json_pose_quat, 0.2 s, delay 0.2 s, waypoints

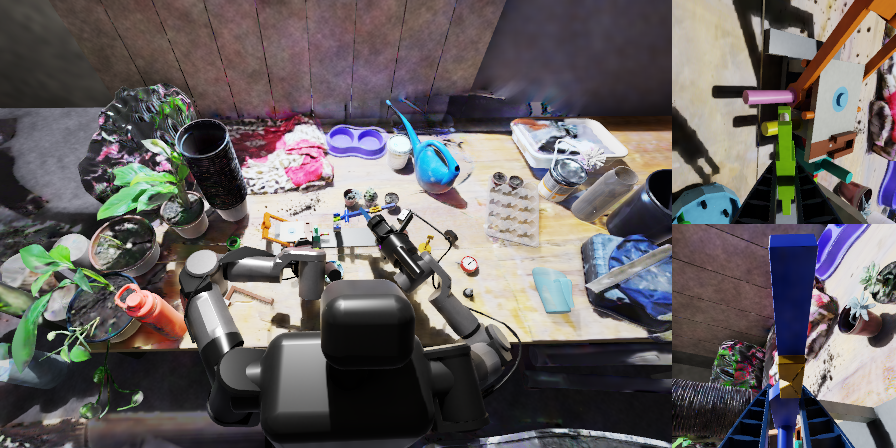R 528 -85 178, 86 47 -19, 1 -39 -92, 20. L 423 112 103, 58 18 -80, 79 12 60, 12. Camera -89 27 1154, 51 -2 -86, -3 -100 1
{"right": {"position": [0.528, -0.085, 0.178], "rotation": [0.480, -0.723, 0.271, -0.416], "gripper": 0.020}, "left": {"position": [0.423, 0.112, 0.103], "rotation": [0.173, 0.608, 0.727, 0.267], "gripper": 0.012}}

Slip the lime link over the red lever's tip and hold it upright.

{"right": {"rotation": [0.478, -0.724, 0.272, -0.416], "gripper": 0.000}, "left": {"position": [0.442, 0.071, 0.099], "rotation": [0.157, 0.724, 0.559, 0.373], "gripper": 0.000}}
